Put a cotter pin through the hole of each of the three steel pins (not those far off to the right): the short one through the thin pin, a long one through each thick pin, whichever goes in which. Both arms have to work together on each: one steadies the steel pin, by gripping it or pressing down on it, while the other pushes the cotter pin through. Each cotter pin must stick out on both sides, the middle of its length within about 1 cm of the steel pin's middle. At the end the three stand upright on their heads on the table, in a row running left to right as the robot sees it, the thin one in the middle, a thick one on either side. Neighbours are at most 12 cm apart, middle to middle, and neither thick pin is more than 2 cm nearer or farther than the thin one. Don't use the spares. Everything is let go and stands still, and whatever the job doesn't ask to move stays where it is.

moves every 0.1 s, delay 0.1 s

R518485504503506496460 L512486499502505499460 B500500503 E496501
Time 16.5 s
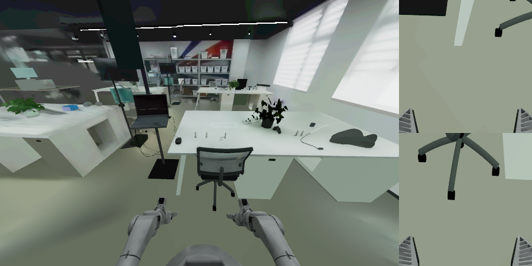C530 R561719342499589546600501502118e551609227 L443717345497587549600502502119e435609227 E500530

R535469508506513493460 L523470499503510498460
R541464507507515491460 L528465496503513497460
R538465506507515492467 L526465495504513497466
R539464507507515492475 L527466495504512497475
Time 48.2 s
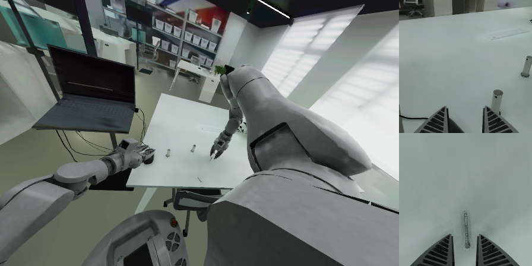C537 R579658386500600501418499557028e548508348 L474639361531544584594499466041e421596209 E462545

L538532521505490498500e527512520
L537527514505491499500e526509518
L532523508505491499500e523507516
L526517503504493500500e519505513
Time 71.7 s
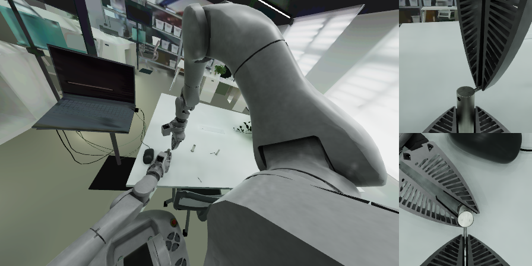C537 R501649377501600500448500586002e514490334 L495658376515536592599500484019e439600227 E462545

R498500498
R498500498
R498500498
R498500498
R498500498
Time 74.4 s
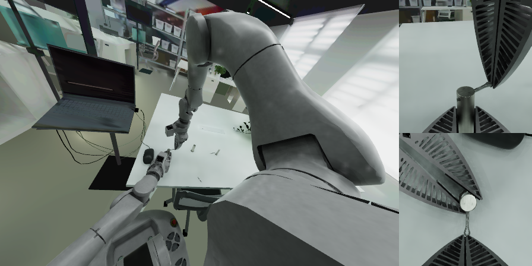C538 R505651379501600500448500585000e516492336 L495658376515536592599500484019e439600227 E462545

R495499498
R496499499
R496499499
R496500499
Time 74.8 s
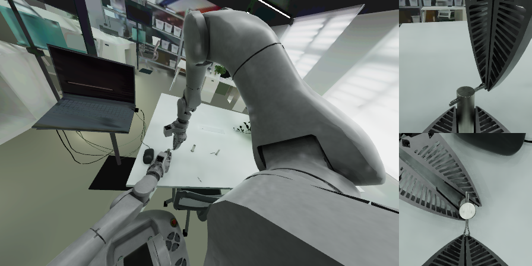C538 R504651378501600500448500585000e515492335 L495658376515536592599500484019e439600227 E462545

R497500499
R500494501
R502488502
R502480502500500500536
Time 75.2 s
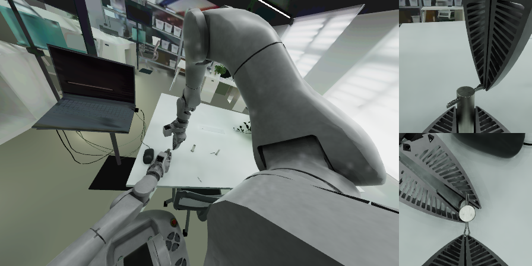C538 R503649378501600500448500585000e515490334 L495658376515536592599500484019e439600227 E462545

R502475502500500500536
R499483502500500501524
R499493502500500501505
hold
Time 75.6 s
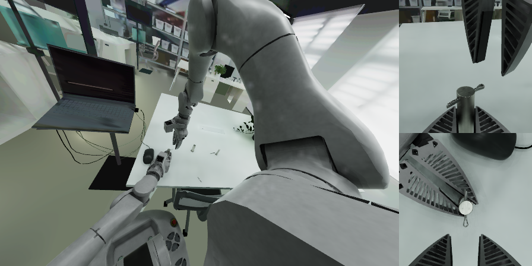C538 R504643378500600500448500586033e516486333 L495658376515536592599500484019e439600227 E462545

hold
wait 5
L500500499500500500523
L500500499500500500523
L499499494499500500521
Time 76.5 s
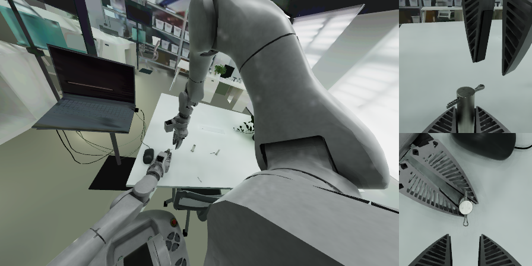C538 R504643378500600500448500585034e516486333 L495657376515535592599500484037e438600226 E462545

L498498488499500500505
L496498485
L495499485
L496500487
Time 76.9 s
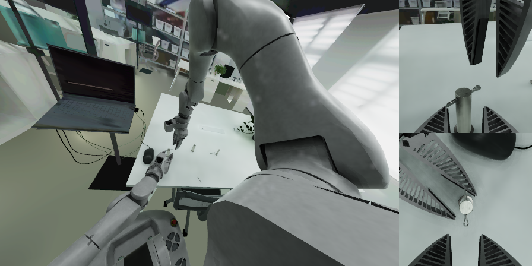C538 R504643378500600500448500585034e516486333 L495655371516535592599500483040e437601223 E462545

L496501488
L497501491
L496487486
L495472481
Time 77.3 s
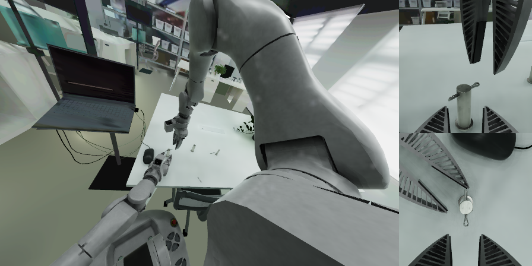C538 R504643378500600500448500585034e516486333 L494651367515535592599500483040e435601218 E462545

L496481486
L498497493
L498504498
L498503499
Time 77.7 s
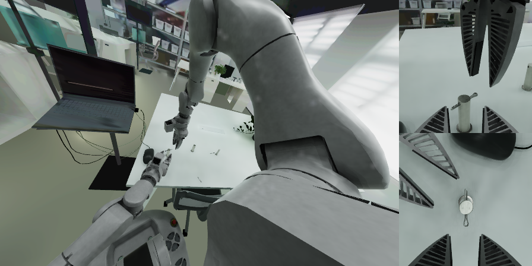C538 R504643378500600500448500585034e516486333 L494646364516535592599500483040e433601215 E462545

L498503499
L499502499
hold
hold
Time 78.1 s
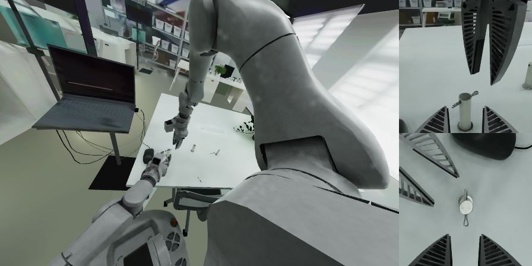C538 R504643378500600500448500585034e518486334 L493647364515536592599500484040e433601215 E462545

hold
R504500506500501500500e504501503
R519499523501505503500e517505511
R543499542501511505500e536511521
R572502551500514505500e553518527
R602506548500516504500e565524526
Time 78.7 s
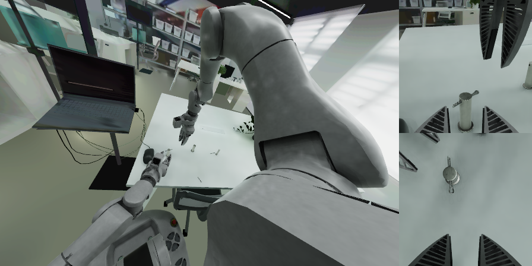C538 R520641394495600502459496591034e530489339 L493647364515536592599500484040e433601215 E462545

R627509534500516501500e570527520
R639510513499515498500e569528512
R633509494497512497500e563526504
R609508481497509496500e550521499
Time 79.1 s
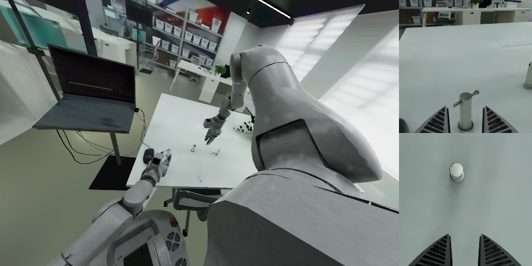C538 R574642403498600502478498597034e553497345 L493647364515536592599500484040e433601215 E462545

R568506483498506497500e530513498
R527504492e513507499
R504502499
R499501500
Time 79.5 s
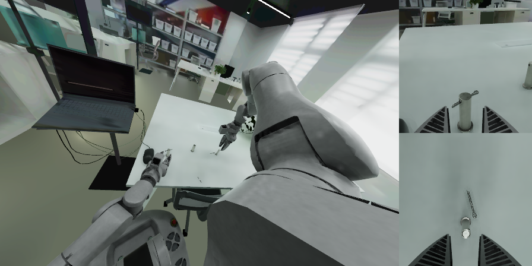C538 R592643399501600500483500599034e563502344 L493647364515536592599500484040e433601215 E462545

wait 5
R499507501
R498512501
R499514501
R501513501
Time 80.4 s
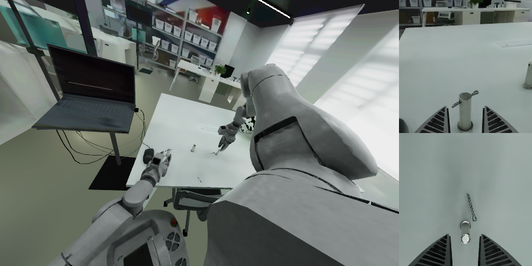C538 R590647399500600500482500598034e563504345 L493647364515536592599500484040e433601215 E462545

R502511501
R502510501
R502509501
R502508501
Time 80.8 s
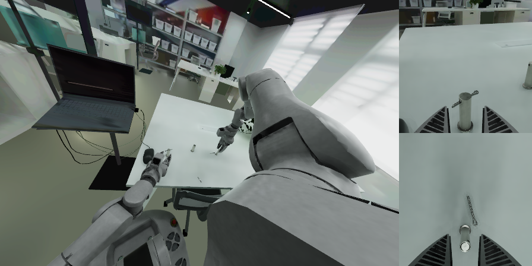C538 R590651399500600500482500598034e563507345 L493647364515536592599500484040e433601215 E462545

R502505501
R502503501500500500465
R502501502500500500465
R501501501500500500484
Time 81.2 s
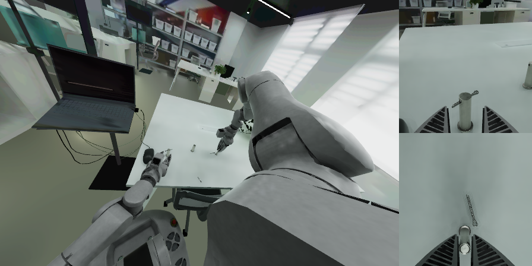C538 R590652400500600500482500598013e564508346 L493647364515536592599500484040e433601215 E462545

R500501500500501500487
R500500500500501500487
R500500500500500500487
R500488500
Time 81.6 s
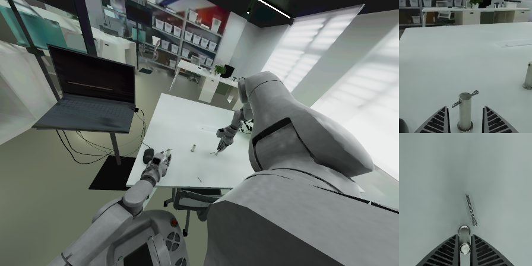C538 R590652400500600500482500598013e564507345 L493647364515536592599500484040e433601215 E462545

R500475500
R500480501
R499492502
R501498500
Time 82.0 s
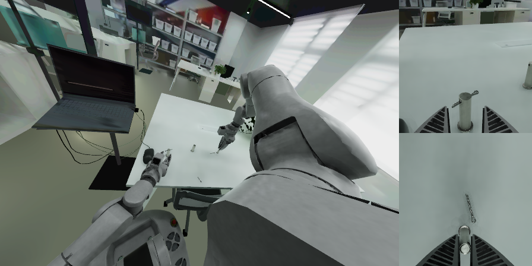C538 R590646400500600500483500598013e563504345 L493647364515536592599500484040e433601215 E462545

R502499500
R502499500
R502499500
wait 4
R486501498499498500490e492496501
R451503492498492501490e474489503
R412504482496483501490e453479502
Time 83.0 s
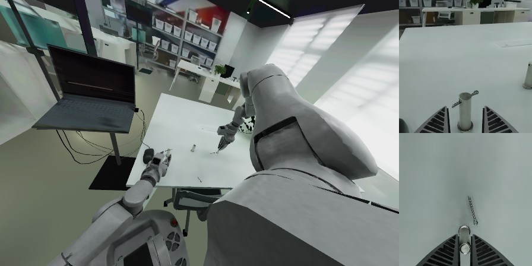C538 R583647397500600498478502597013e557501345 L493647364515536592599500484040e433601215 E462545

R394501467495476499490e438473497
R400497456495473498490e434470490
R425495454496475496490e442474486
R458496467498483496490e462483488
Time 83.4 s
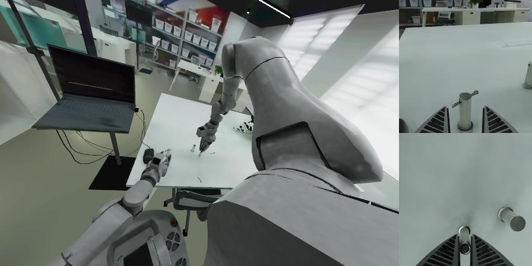C538 R545648380503599490446510583013e539493343 L493647364515536592599500484040e433601215 E462545

R485497487500493498490e483492493
R497499499
hold
hold
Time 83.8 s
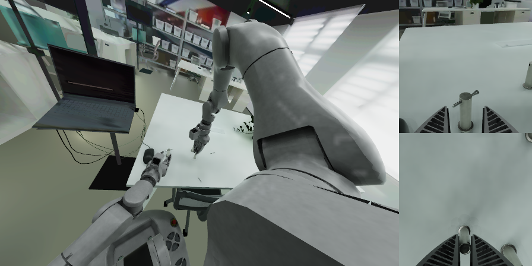C538 R541647376506599490441511580013e530490340 L493647364515536592599500484040e433601215 E462545

hold
R477504503503495502490e488499497
R435509502508486505490e468497489
R424510497509483505490e462496486
R461504497505491502490e478497491
R494500501
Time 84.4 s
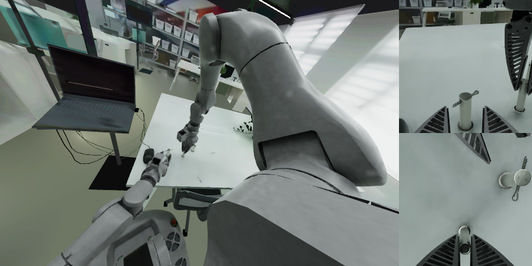C538 R519650376500600500428500569013e522489337 L493647364515536592599500484040e433601215 E462545

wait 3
R501502501
R501503502
R500504502
R500505501
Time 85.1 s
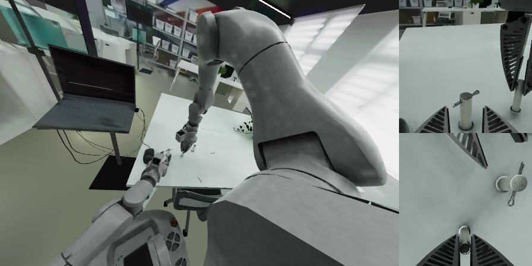C538 R519650376500600500428500569013e521489337 L493647364515536592599500484040e433601215 E462545

R500506500
R500506500
R499504500500500500517
R499503500500500500517
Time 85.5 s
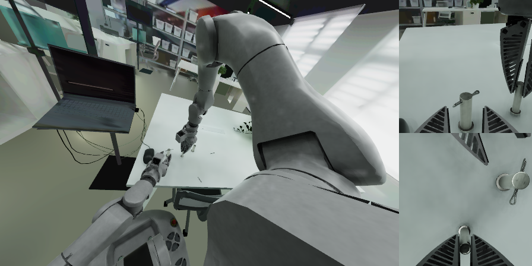C538 R520651377501600500428500569013e521490338 L493647364515536592599500484040e433601215 E462545

R499502500500500500515
R498502499
R498502499
R498502499
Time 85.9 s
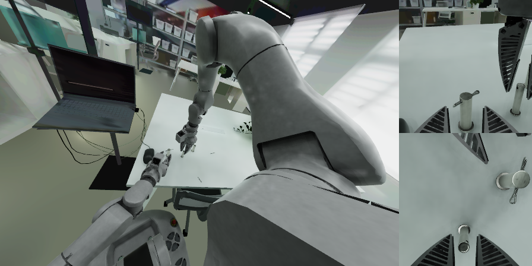C538 R520652377501600501428500569027e521490338 L493647364515536592599500484040e433601215 E462545

hold
R499486500
R500471500
R499477500
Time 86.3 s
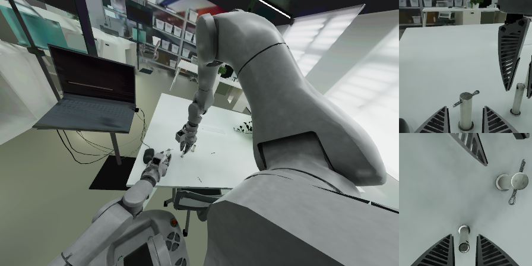C538 R519647377501600501428500570027e521489337 L493647364515536592599500484040e433601215 E462545

R499490500
R501498498
R501499498
R501499498
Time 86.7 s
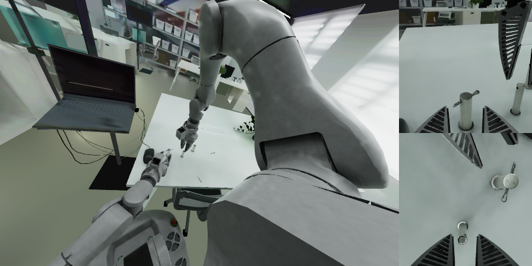C538 R519645377501600501428500569027e522485335 L493647364515536592599500484040e433601215 E462545

hold
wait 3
R500499504501503501500e504499501
R502497515504510504500e514496503
R507494530509520508500e528492505
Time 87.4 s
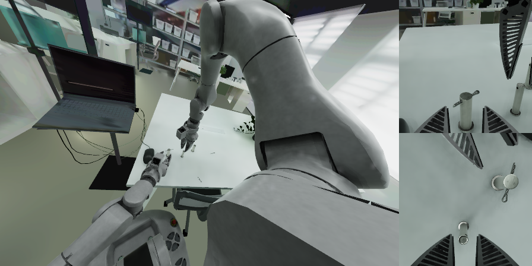C538 R519644379499600502432497573027e526484336 L493647364515536592599500484040e433601215 E462545

R516491541512530511500e542490506
R529490544513538513500e555490505
R545491538513544512500e565492502
R561497522510549510500e571497498
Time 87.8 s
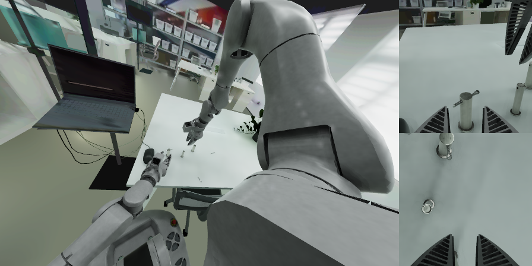C538 R530641396489596524477474594027e544482337 L493647364515536592599500484040e433601215 E462545

R567507497505550509500e575503494
R564518467499549508500e575511489
R553527439493546506500e571518485
R534532416488541505500e565525483
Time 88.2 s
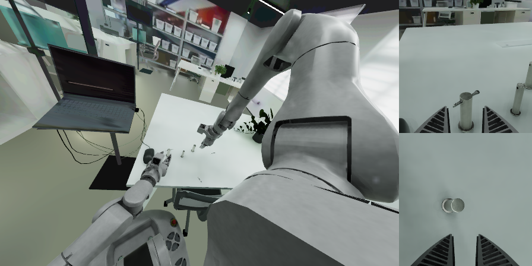C538 R556646387500595530544473585027e571485334 L493647364515536592599500484040e433601215 E462545

R512532402484534505500e556529482
R493526401482526505500e546530483
R483518411483519504500e535528485
R480510430486512504500e524523488
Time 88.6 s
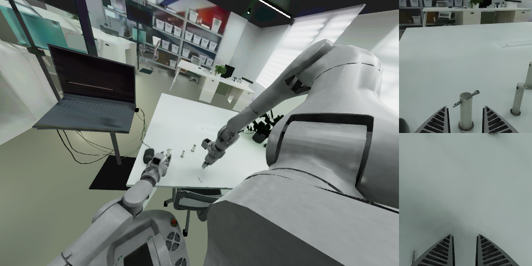C538 R558657349503600507576493565027e590494328 L493647364515536592599500484040e433601215 E462545

R483504457491506503500e514514493
R493501482496503501500e506507497
R498500495
hold
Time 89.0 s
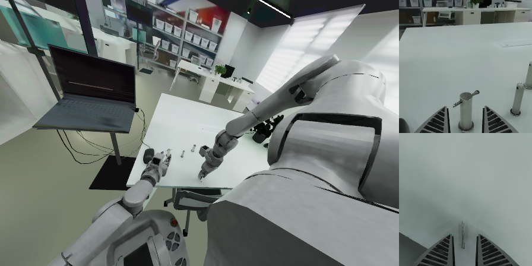C538 R554658339500600500580500561027e595498326 L493647364515536592599500484040e433601214 E462545

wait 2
L508500494501501499500e501501497
L523497483e503502492
L527496480501502499500e505502491
L515496489e502501494
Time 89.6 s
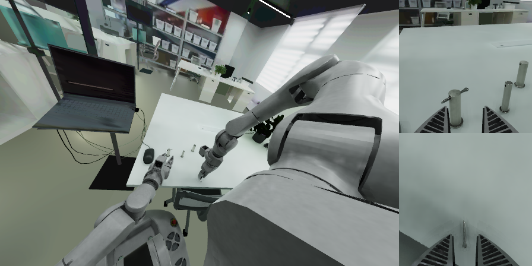C538 R554658338500600499580500561027e595499326 L500646359517535592598499482040e433601213 E462545

L503499497
hold
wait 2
L506502504501502500500e501500505
L517509514500507500500e502499518
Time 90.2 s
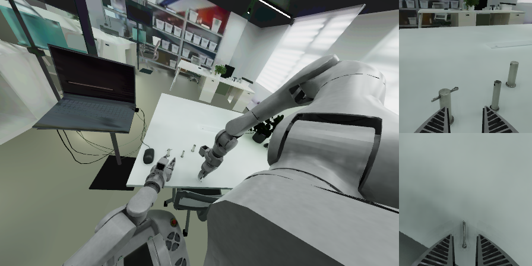C538 R554658339500600499580500561027e595499326 L501647358518535592598499481040e434601214 E462545

L530514525500512501500e504497533
L535514531500514501500e505494542
L532511528500514501500e505492540
L521504520501510501500e503493528
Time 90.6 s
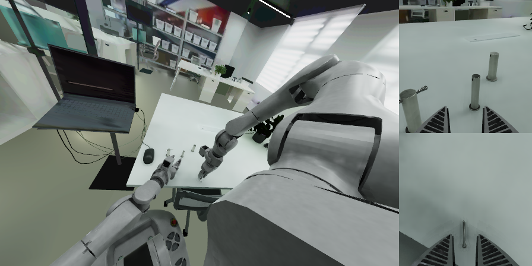C538 R554658339500600499580500561027e595499326 L514654367534537586593499464040e436600224 E462545

L509499510501504501500e501496514
L503498504
L500498502
L500499502
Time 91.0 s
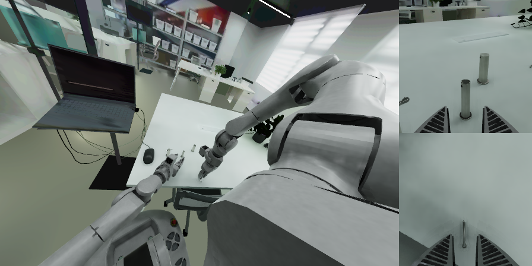C538 R554658339500600499580500561027e595499326 L516654370537536586592500460040e436599229 E462545

hold
hold
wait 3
R500503499500501500487 L502502504500500499496
R501505499500501500487 L503503507
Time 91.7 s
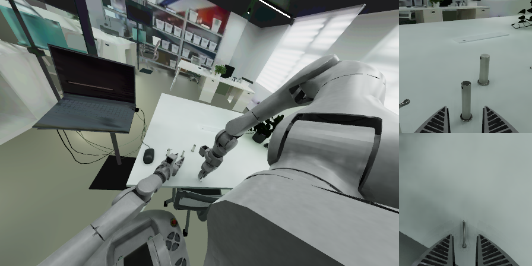C538 R554658339501600499580500560022e595499326 L516655370537536586592500461040e436599230 E462545

R500505498500502500493 L505502508
R499505500 L506501507
R499505500 L506501506
R500504500500502501500 L505500506
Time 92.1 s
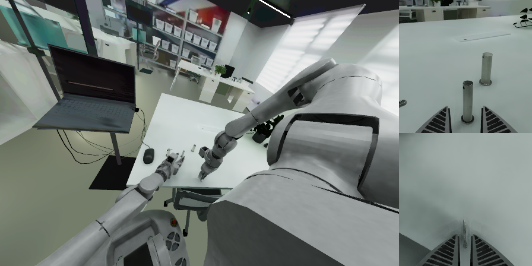C538 R554660338501600499581500559014e595501326 L517656373537536586592500461037e438598233 E462545

R500504501 L504500506
R500504500 L504500505
R500504499501501500500 L504500504
R499503500 L504500504
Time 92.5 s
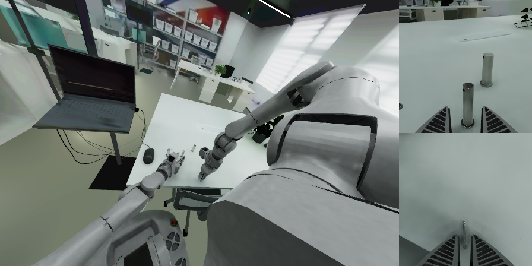C538 R554661338500600500582500557014e596502326 L518657375537536586592500461037e440598235 E462545

R499503499500501500500 L504500504
R499503499 L504500503
R500502500 L503500503
R500502499 L503500502
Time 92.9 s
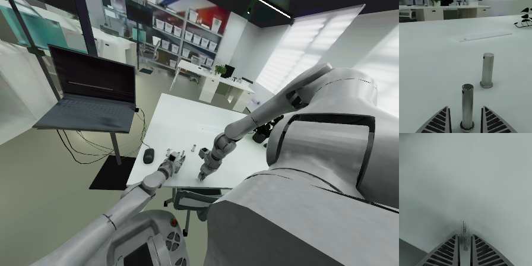C538 R554662338501600499582500557014e596503326 L519657376537536586592499461037e441597236 E462545

R500502500500501500500 L503499502
R500502500 L503499502
L503499502
R500502500 L503500502
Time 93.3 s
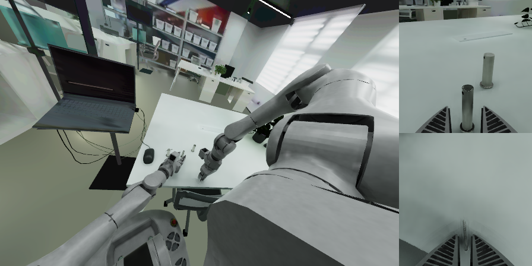C538 R554662337501600499583500556014e596503326 L519658377537536586592499461037e441597237 E462545

R500502501500501500500 L503500502
R499502501 L503499503
R499502500 L503499502
R500502499501501501500 L503499502
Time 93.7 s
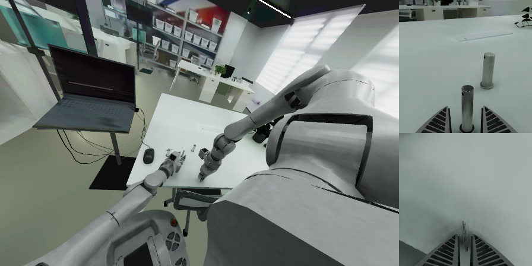C538 R554663337501600499583500555014e596504326 L520658378537536586592499461037e442597238 E462545

L502500502
R499501501 L502499502
R498501501 L502499501501501501463
L502499501501501501463
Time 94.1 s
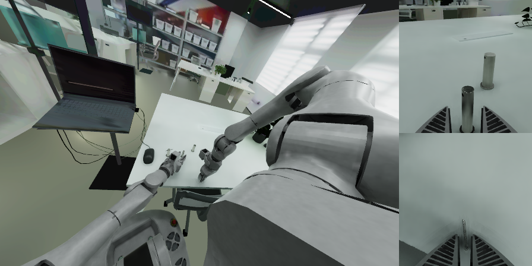C538 R554663337500600500584500555014e597504326 L520658379537536586592500461017e443596239 E462545

L502499501500501500483
L501499500500501500488
L501499500500500500488
L500499500500500500488
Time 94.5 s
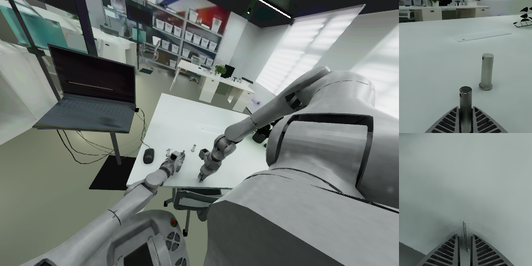C538 R554663337500600500584500555014e597504326 L521658379537536585592500460013e443596239 E462545

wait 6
R501501500
hold
hold
hold
hold
R501500500499500500485
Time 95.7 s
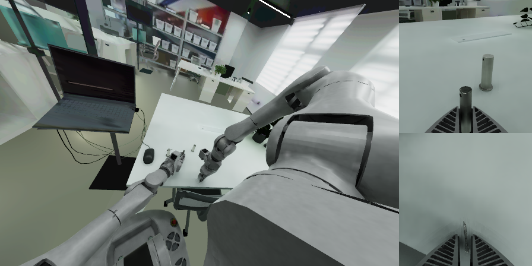C538 R554663337500600500584500555014e597504326 L521658379537536586592500460013e443596239 E462545

R501500500499500500485
hold
hold
hold
